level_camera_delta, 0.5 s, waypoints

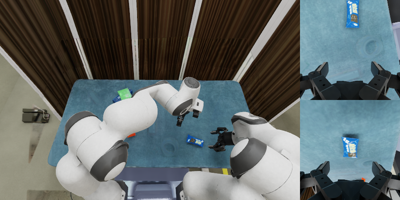R 377 1016 374, -60 77 22, -34 0 -94, 85. L 182 900 461, 0 100 0, -32 0 -95, 85. Camera 1133, 1 84 55, 100 -1 0

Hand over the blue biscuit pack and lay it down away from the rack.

R501500502500500500499 L500500500500500500499
